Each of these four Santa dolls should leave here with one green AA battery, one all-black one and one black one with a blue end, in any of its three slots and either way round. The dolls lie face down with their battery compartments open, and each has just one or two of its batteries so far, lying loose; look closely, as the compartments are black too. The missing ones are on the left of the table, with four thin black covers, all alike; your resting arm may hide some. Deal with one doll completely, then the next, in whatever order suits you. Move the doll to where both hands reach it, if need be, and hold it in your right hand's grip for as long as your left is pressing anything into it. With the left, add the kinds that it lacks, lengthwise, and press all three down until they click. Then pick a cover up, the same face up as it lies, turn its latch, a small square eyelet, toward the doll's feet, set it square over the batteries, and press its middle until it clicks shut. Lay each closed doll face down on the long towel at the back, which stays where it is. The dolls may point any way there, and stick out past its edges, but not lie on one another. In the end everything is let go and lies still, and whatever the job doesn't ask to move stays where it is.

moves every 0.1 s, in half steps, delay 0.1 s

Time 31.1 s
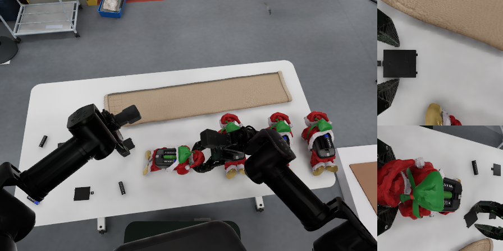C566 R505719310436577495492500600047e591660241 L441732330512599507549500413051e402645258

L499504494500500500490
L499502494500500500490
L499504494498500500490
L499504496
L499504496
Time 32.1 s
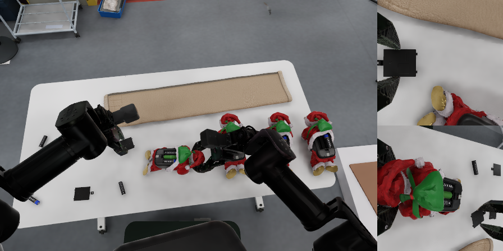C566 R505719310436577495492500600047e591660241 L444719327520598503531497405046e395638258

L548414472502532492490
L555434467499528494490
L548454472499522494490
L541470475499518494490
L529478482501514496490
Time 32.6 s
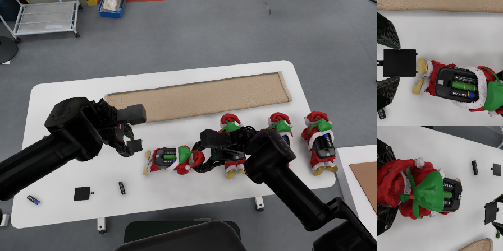C566 R505719310436577495492500600047e591660241 L455705320526597497510495401046e391632258

L524486485500512498490
L522492487500512498490
L519496488500510498490
L517496490499508498490
L516496491499508498490
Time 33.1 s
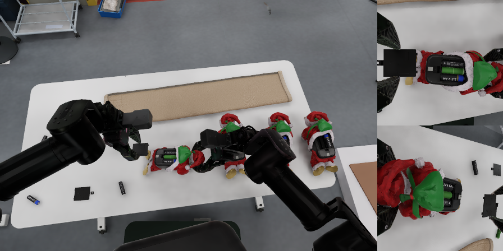C566 R505719310436577495492500600047e591660241 L461703316527596495501494400046e391632259

L514498493500508498490
L512498493500506498490
L514498491500506498490
L510498492
L507498496
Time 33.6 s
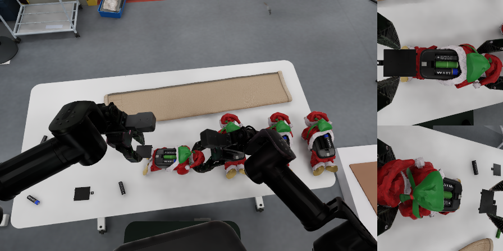C566 R505719310436577495492500600047e591660241 L464703314529596493495494400046e392632259

hold
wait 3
L521496499
L542492497
L564492498
L570494498
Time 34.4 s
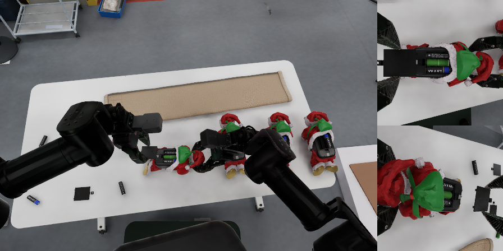C566 R505719310436577495492500600047e591660241 L472702313529595492495494400046e396633262

L546496498
L533502501
L536510502
L539514499498502500490
L527516498
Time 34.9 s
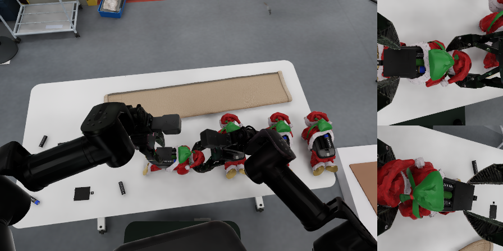C566 R505719310436577495492500600047e591660241 L483703312529595492494493400046e404635267

L514516501
L512516501
L506514499
L504510499
L502508500
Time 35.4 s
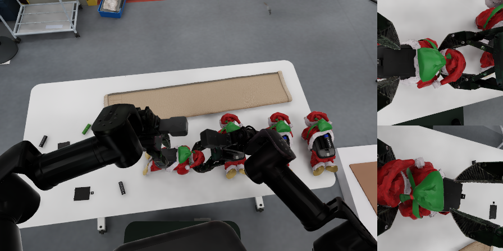C566 R505719310436577495492500600047e591660241 L486706312529595491494493400046e407637268

L501508502
L502506500
hold
L500500502502500500514
L500500502502498500508
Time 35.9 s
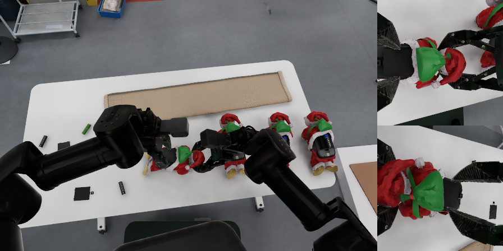C566 R505719310436577495492500600047e591660241 L486707312529595492494493400048e407638267

L500500502500500500506
hold
hold
hold
hold
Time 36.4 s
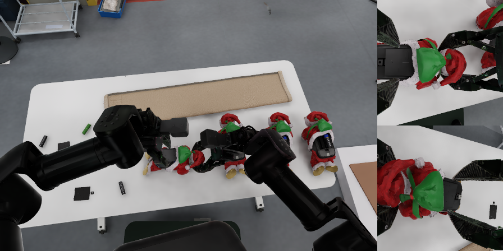C566 R505719310436577495492500600047e591660241 L486707312529595492494493400054e407638268

hold
L500494500
L498488500
L500488500500500502460
L501490502501500504460
L504492501501502506460
L506492499501502506473
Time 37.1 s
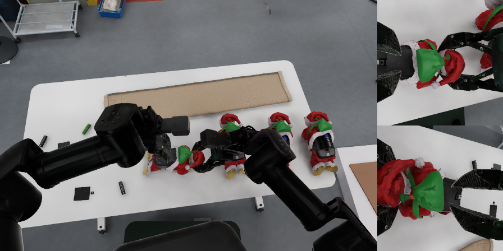C566 R505719310436577495492500600047e591660241 L486705312527596492494493400020e408636269

L504498501501500502485
L502506500
L500514500
L500518500
L500520498
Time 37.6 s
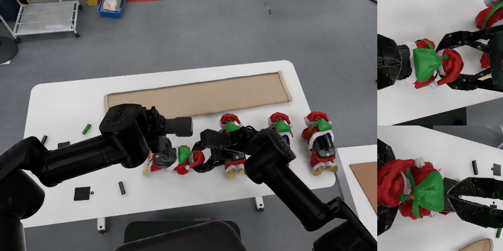C566 R505719310436577495492500600047e591660241 L487706312525596492494494400000e410636270

L503518497
L503522497
L503526495
L503530495
L502528492
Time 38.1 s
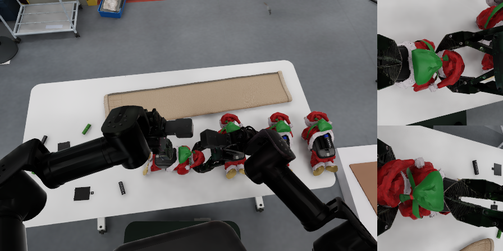C566 R505719310436577495492500600047e591660241 L488708313526596493494494400000e410637269

L500500500
L500500500500500500500
L500502502
hold
hold
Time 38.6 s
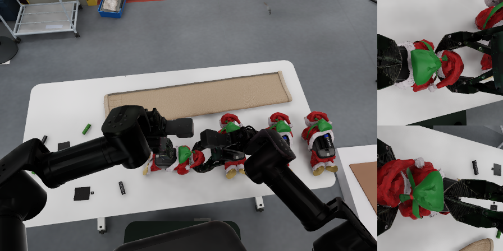C566 R505719310436577495492500600047e591660241 L488707313526596493493494400000e410637269

hold
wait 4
L486490499501516502539
L472480498503532505539
L450478495504538507532
L438484486504538507514
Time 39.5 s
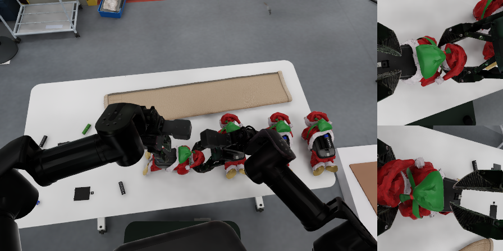C566 R505719310436577495492500600047e591660241 L484704312523597490479495402030e406633269

L430496476504536507500
L431504470504536507500
L454506477503524505500
L454510477503524503500
L446516469505532503500
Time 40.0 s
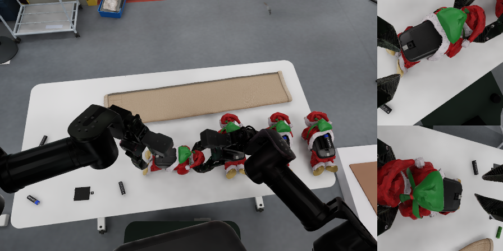C566 R505719310436577495492500600047e591660241 L470704306515598488452497413038e394627263

L454516475503522505500
L459516472501522504500
L450520466503532503500
L457518474503522503500
L459522472503522503500
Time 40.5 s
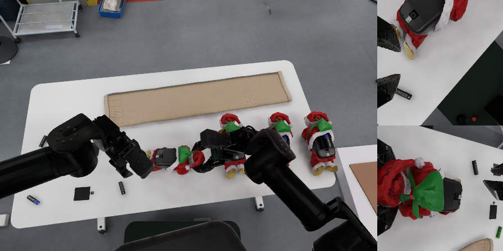C566 R505719310436577495492500600047e591660241 L457708299509599489431498427038e385623255

L455528465503532503500
L460526470501522502500
R498484501500502502490 L462526471504524501500
R497468503 L455532465506534501500
R497472505 L464528469501522502500
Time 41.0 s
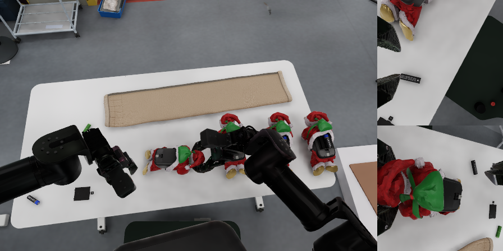C566 R505717310436577495493501600047e591660241 L447714292505600492414500448039e379622249

R490460518502508500490 L474528478501522502500
R483444529502516500490 L474534480504532501500
R482450527503510503490 L477528482502520500500e495510485
R477468538503516503490 L490514491e498510491
R467480552500528502490 L500504498
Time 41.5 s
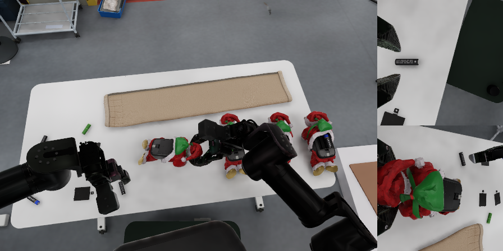C566 R503709315436576501502500600047e589660243 L442719288503600494407500463039e377622245

R468478542501520502490
R467486544501520502490
R466496558502528500490
R470494540501520502490
R468494540500520502490
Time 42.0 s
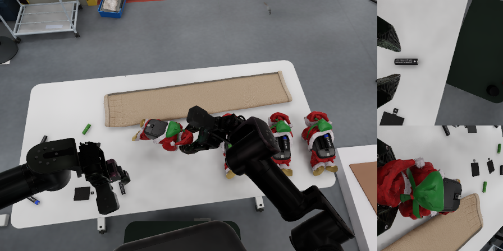C566 R494706327436575516525500597047e577663248 L442719288503600494407500463039e377622244

R467498556500528502490
R465492543501520502490
R467494544501520502490
R464496557500528500490
R465494543500522502490
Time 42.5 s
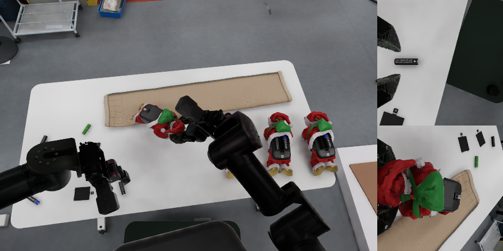C566 R487707338441575529544500590047e565664251 L442719288503600494407500463039e377622244

R463492545501520502490e456488523
R465498555502528500490e447484527
R465492545502520500490
R465496537500516502490
R474502541500518502490
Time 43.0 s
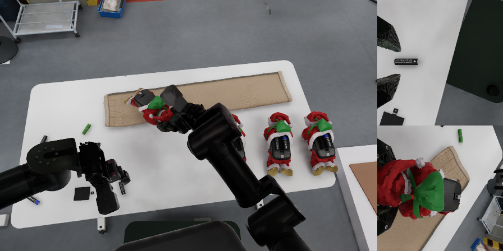C566 R478707349448575541561499579047e552662256 L442719288503600494407500463039e377622244

R473500537500516502490
R482498535502514500490
R491496521502506500490
R493502513502504500490
R492506515
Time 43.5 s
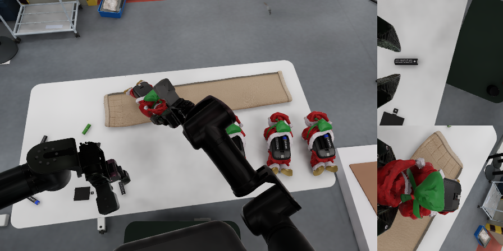C566 R474708356452574546570500572047e549657261 L442719288503600494407500463039e377622244

R491508512500504500490
R491504512
R491504512502504500490
R491504512
R490506510502504500490
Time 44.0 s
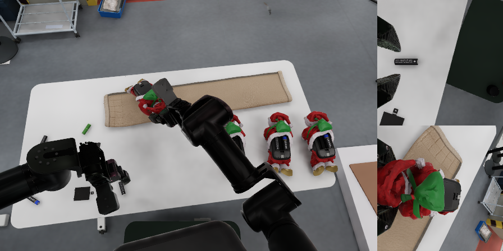C566 R472711359454574548573500569047e548655263 L442719288503600494407500463039e377622244

R494500507
R495498503
R497496503
R497494503
R497494503
R497494503
R498496501
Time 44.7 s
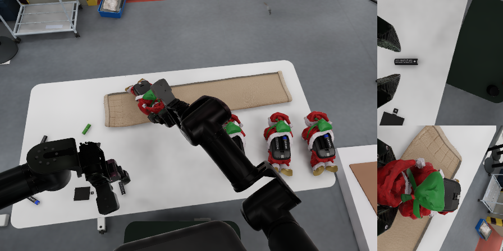C566 R471711360455574550574500568047e548655264 L442719288503600494407500463039e377622244

hold
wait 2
R499508498499498498490
R501516496497498495490
R503520497496500493490
R504518501496500491490e499476522
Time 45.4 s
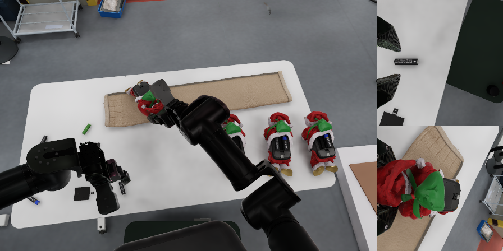C566 R471713359455575548573500568047e548654265 L442719288503600494407500463039e377622244

R503512503497500493490
R507510504
R508512500500500498527
R508510500499500498527e509496504
R508508500499500498524e507494506
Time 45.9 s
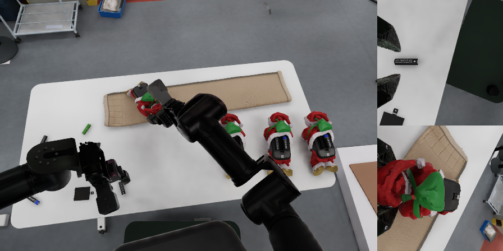C566 R470715359457577547573499569055e548651267 L442719288503600494407500463039e377622244

R510506502500500498511
R509508498
R507508497
R504506499
R504504499
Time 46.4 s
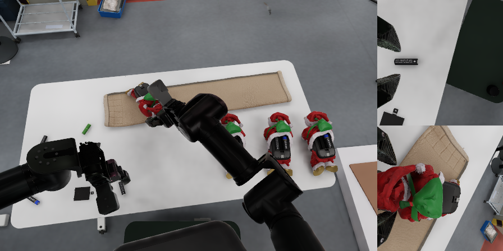C566 R471715359457577547573498569073e549651268 L442719288503600494407500463039e377622244

hold
hold
R508488492
R514474483
R525450473
R530436466
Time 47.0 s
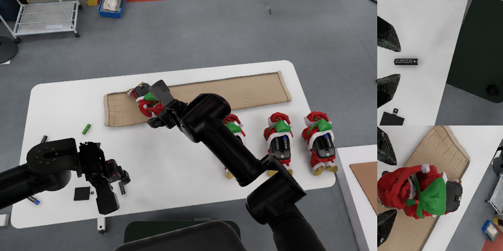C566 R474712356458578547573498569073e552651268 L442719288503600494407500463039e377622244

R522450476499484498521e554472523
R511472486495468495521e555438548
R526480502496464489517
R525478500496464489507
R529478499499462487500
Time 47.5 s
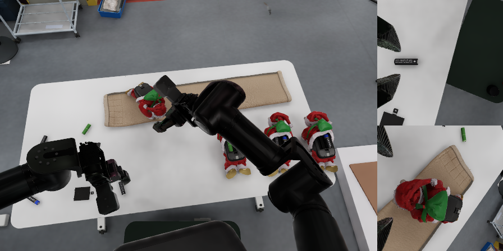C566 R478703350451581532556500583094e563642274 L442719288503600494407500463039e377622244

R533478497499462487500
R542482497499464487500
R544482498499464487500
R548484497499462487500
R548484499501462488500
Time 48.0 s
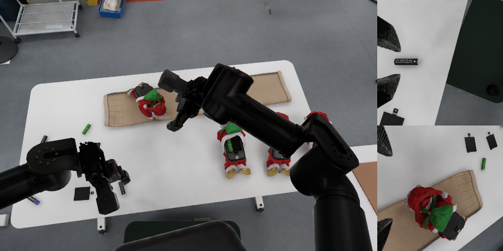C566 R486699347451586512523500597094e570628280 L442719288503600494407500463039e377622244

R551486500501464486500
R550488497501464486500
R548488499501464488500
R549490499501464488500
R549492501503462488500
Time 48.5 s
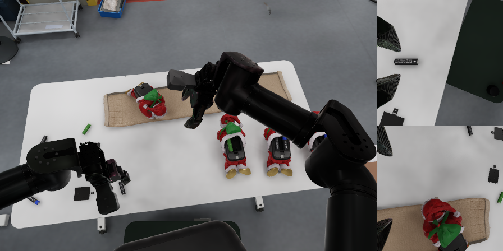C566 R497695345459591496489499599094e574618282 L442719288503600494407500463039e377622244

R549492501505462489500
R549494501505464489500
R549494499505464489500
R549496499505464489500
R549496501505464489500
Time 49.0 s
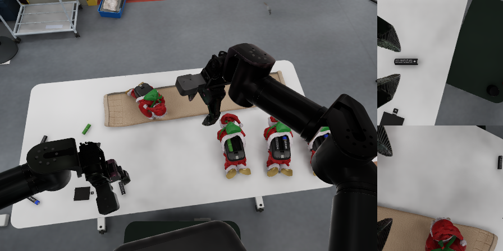C566 R510694344473595486452499587094e575614283 L442719288503600494407500463039e377622244

R547496501506464491500
R545496500508464492500
R549498501508464492500
R549498501506462491500
R549500501508462492500
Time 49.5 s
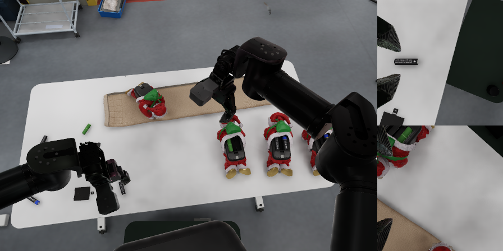C566 R521693343484598485427499568094e576612283 L442719288503600494407500463039e377622244

R545502502510464492500
R547502501510464494500
R547502501510464494500
R547506503510464494500
R539506501509466496500
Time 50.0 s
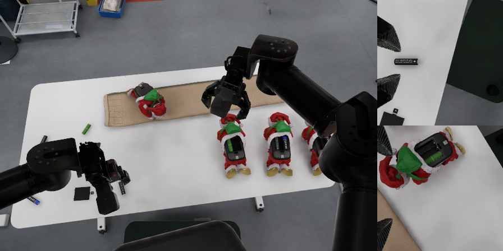C566 R532694343495599490408499539094e577611283 L442719288503600494407500463039e377622244

R526504502505480497500
R520504503504482499500e500506498
R518508502506478499500
R513508499506480501500
R512504501504486499500
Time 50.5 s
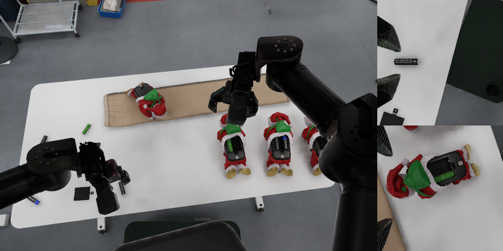C566 R539696343499600495401499516094e577611283 L442719288503600494407500463039e377622244

R510506500504484499500
R506508501506482499500
R506510501506480499500
R504510499504480501500
R502504500502490500500
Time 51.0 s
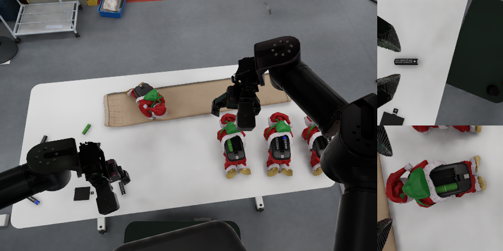C566 R541699343500600499400500500094e577611282 L442719288503600494407500463039e377622244

hold
R498496501
hold
hold
hold
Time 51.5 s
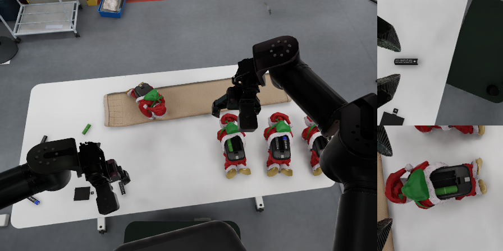C566 R541699343500600500400500499094e576611283 L442719288503600494407500463039e377622245

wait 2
R498522501500490500500 L502518499500500500491
R496544501500480500500 L505536497500500500491
R495558497498476500500 L503540495498500501493
R497562497498476500500 L501536496
R499554496499486498500 L500528500
